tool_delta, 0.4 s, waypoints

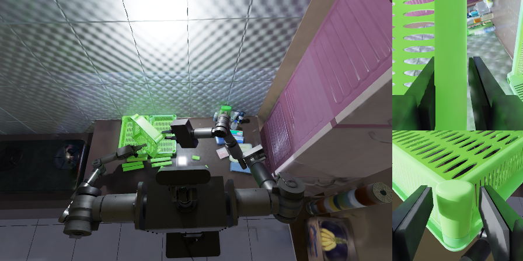R -159 993 491, -89 42 17, 33 85 -41, 30. L -323 1243 542, 92 2 39, -12 97 23, 15. Camera 1419, 0 89 46, 100 0 0

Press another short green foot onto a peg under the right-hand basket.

R506500488500500500511 L498500499500500499485
